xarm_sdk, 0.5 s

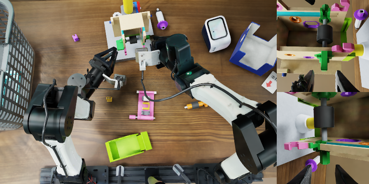R 451 -17 166, 77 41 -48, 51 7 86, 30. L 422 123 149, 80 -59 4, 3 -2 -100, 26. Camera 44 41 903, 29 0 -96, -2 -100 0
right.set_servo_cartesian([451.3, -17.5, 166.3, 119.4, -9.0, 113.2])
right.set_gripper_position(248)
left.set_servo_cartesian([421.5, 122.5, 148.8, -88.0, 0.2, -126.4])
left.set_gripper_position(211)

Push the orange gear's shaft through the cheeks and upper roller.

right.set_servo_cartesian([437.8, -70.3, 143.2, 129.7, -6.4, 110.9])
right.set_gripper_position(255)
left.set_gripper_position(219)
